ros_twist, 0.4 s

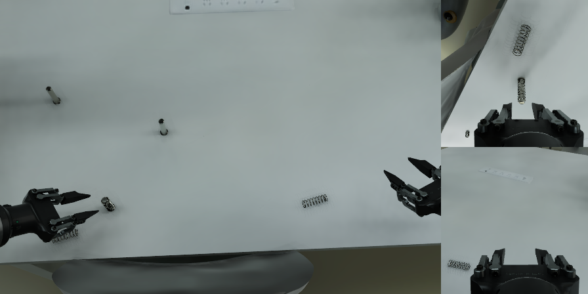R 417 -300 118, 72 30 -63, 42 -91 4, 51. L 383 273 80, 34 -61 -71, 87 50 -1, 34. Camera 135 40 968, 37 -2 -93, -4 -100 0

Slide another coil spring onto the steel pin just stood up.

right_twist: {linear: {x: -0.013, y: 0.078, z: -0.048}, angular: {x: -0.15, y: 0.15, z: 0.53}}
right_gripper: {position: 0.034}
left_twist: {linear: {x: -0.014, y: 0.030, z: 0.063}, angular: {x: 0.00, y: -0.01, z: 0.00}}
left_gripper: {position: 0.034}
